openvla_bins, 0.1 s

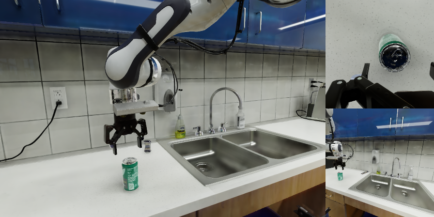R -123 150 571, 5 99 14, -83 12 -55, 87. Camera 367, -3 -99 -14

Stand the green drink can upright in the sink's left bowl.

129 139 130 128 128 128 255
